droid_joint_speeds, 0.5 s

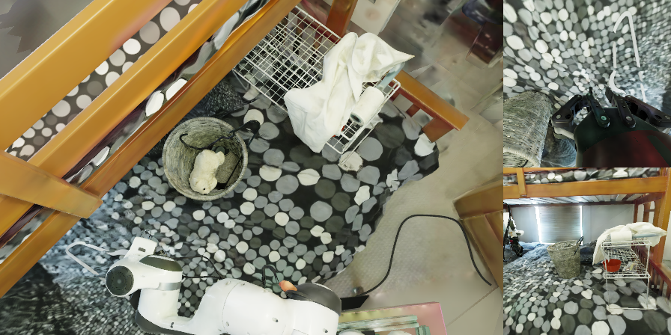R joints 49 38 18 -89 -24 131 54, 347 644 176, 15 5 -99, -39 92 -1, 36. Camera 310 311 1411, 25 -2 -97, -8 -100 0

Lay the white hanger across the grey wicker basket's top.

[0.10, 0.28, 0.04, 0.30, 0.00, -0.13, -0.16, 0.58]
